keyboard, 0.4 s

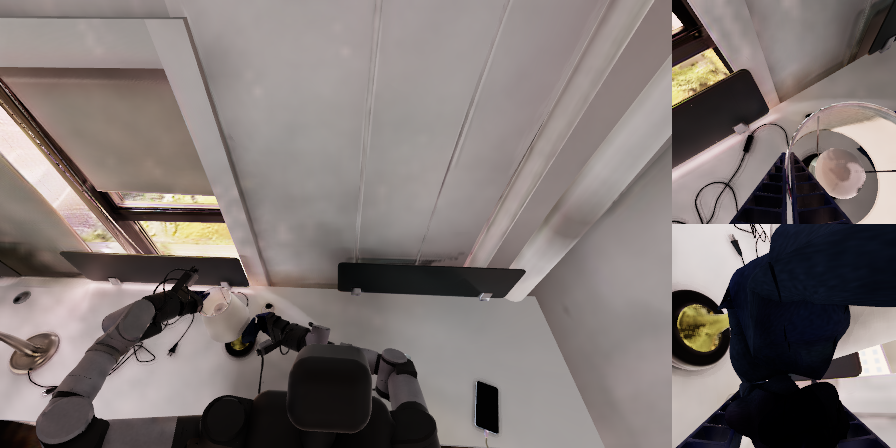R -300 1107 496, -88 31 37, -14 -90 42, 54. L -455 928 522, 33 66 67, 84 11 -52, 6. Camera 1293, 0 73 68, 100 0 0

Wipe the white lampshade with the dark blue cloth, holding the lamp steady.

R> x39 L> x6
